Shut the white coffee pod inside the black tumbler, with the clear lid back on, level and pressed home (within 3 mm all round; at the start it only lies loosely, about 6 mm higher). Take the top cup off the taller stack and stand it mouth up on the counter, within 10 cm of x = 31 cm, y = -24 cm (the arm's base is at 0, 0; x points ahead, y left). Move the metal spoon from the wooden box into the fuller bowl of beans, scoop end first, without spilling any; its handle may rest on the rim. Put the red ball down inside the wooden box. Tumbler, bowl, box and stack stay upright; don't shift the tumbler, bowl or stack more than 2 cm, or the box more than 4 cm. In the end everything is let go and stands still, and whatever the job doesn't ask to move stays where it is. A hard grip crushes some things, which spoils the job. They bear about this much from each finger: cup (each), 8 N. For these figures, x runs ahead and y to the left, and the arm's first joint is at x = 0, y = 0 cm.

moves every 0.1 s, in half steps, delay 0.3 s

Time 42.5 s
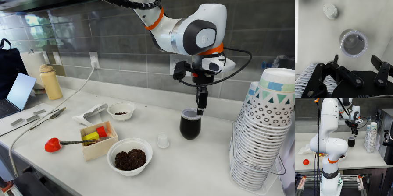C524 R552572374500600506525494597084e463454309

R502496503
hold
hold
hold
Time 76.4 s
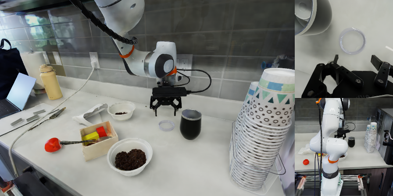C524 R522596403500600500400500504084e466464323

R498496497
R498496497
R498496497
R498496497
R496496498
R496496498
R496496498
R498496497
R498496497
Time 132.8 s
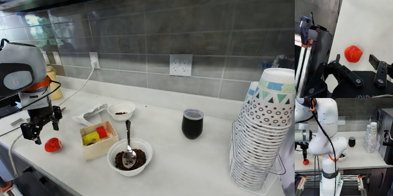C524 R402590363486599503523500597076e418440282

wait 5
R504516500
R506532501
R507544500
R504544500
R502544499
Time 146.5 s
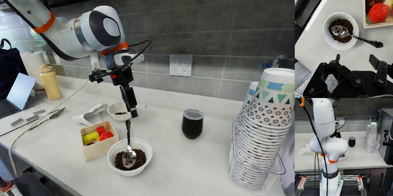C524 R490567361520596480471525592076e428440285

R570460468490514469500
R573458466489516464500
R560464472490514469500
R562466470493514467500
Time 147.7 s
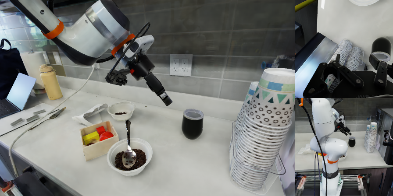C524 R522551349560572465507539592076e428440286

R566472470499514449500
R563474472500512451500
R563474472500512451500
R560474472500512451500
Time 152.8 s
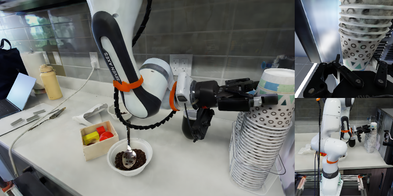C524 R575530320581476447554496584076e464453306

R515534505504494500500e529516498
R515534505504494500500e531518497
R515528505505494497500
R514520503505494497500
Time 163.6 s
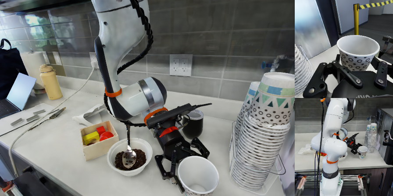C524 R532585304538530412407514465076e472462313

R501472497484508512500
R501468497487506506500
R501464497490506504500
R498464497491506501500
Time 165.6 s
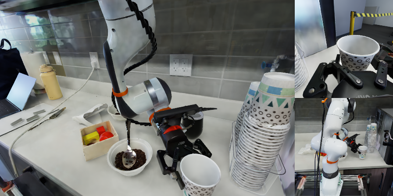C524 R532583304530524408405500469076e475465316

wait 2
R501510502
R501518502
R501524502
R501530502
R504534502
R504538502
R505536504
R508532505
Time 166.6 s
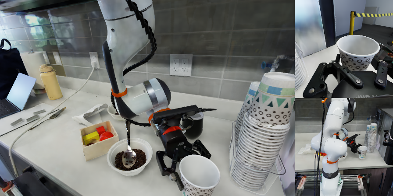C524 R532584304530524408405499469076e475465316

R509526506
R510522508502498496507
R510520508502498496507
R510520508502498496506
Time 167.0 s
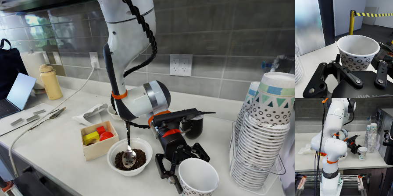C524 R531586303530524408405498469076e475466316

R511518507
R510514505
R509508504
R507504503
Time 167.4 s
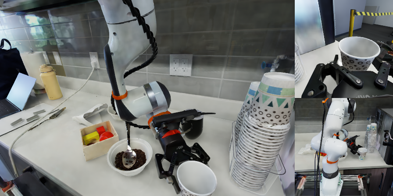C524 R531587303530525408405499469084e476467316

hold
hold
R500496500
R499496498
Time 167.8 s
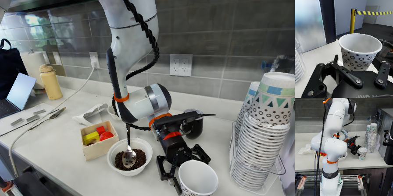C524 R532589304531525408405500468084e477468317

R499496498
R499496498
R499496498
R499496498
R499496498
R499496498
R499496498
R499496498
R499496498
R499496498
R499496498
R497496499
R494484513
R488474526
R480458543
R473448555
R469430560
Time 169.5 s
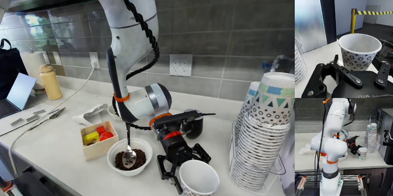C524 R533588305531525408405500468084e477468317

R467416561498506504500
R472414549499508506500
R475416539500508504500
R479444523500508507500
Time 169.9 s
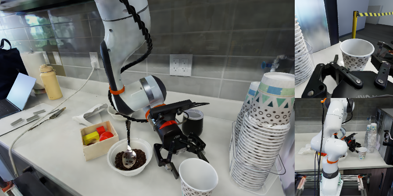C524 R531581312535524409406502465084e473465318

R483468511500508507500
R483490503500508507500
R484500501498508508500
R483504499498508508500
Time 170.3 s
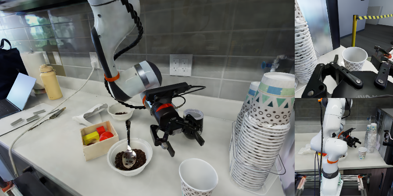C524 R529570318535524409406503465084e467460316

R483504499498508508500
R487502501499506506500
R493502504
R500502504
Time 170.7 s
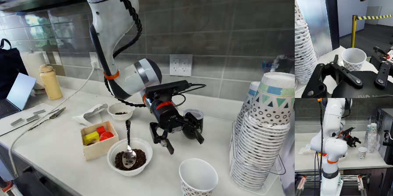C524 R529569318534524409406502466084e467460316

R502504503
R503506501
R503506501
R502504499
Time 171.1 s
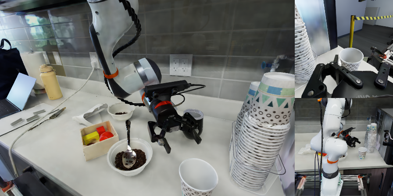C524 R527568318532525408405500467084e467460316

hold
hold
hold
hold
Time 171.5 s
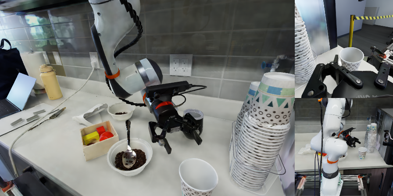C524 R527569318531525408405500468084e467460316

hold
hold
hold
hold
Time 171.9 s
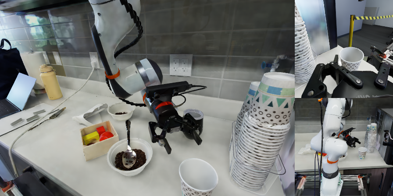C524 R527569318531525408405500468084e467460316

hold
hold
hold
hold
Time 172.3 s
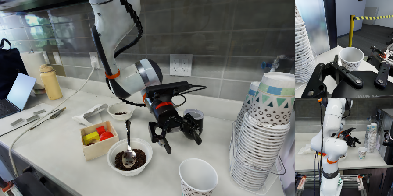C524 R527569318531525408405500468084e467460316

hold
hold
hold
hold
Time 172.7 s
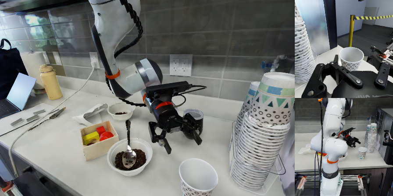C524 R527569318531525408405500468084e467460316

done
